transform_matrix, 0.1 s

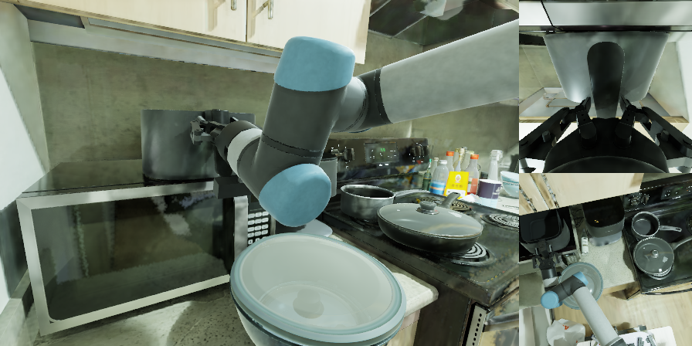R 670 334 398, 97 3 26, -3 100 0, 60. Camera 171 486 407, 88 -44 -21, -44 -90 3
matrix: 0.255 -0.031 0.966 0.670 0.008 1.000 0.030 0.334 -0.967 0.001 0.255 0.398; gripper: 0.060

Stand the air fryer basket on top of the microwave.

matrix: 0.253 -0.031 0.967 0.630 0.007 1.000 0.030 0.333 -0.968 -0.001 0.253 0.441
